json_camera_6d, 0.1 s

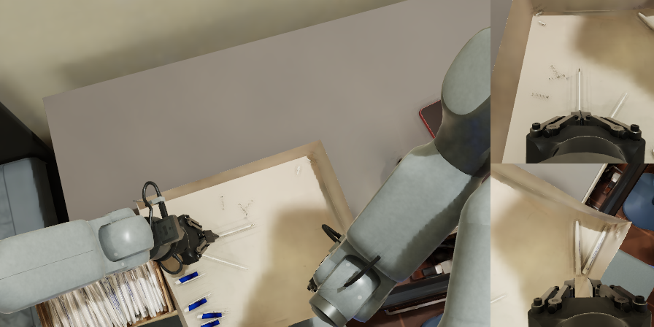R 151 250 1132, 1 26 96, 74 64 -18, 22. L -59 149 1234, 51 6 86, 32 91 -25, 2. Camera 1248, 0 -26 -96
{"right": {"position": [0.151, 0.250, 1.132], "rotation": [0.667, -0.720, 0.191, 0.745, 0.643, -0.180], "gripper": 0.022}, "left": {"position": [-0.059, 0.149, 1.234], "rotation": [0.799, -0.402, -0.447, 0.320, 0.914, -0.251], "gripper": 0.002}}

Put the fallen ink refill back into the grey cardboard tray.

{"right": {"position": [0.151, 0.250, 1.132], "rotation": [0.667, -0.720, 0.191, 0.745, 0.643, -0.181], "gripper": 0.022}, "left": {"position": [-0.060, 0.151, 1.241], "rotation": [0.801, -0.403, -0.443, 0.322, 0.913, -0.250], "gripper": 0.000}}
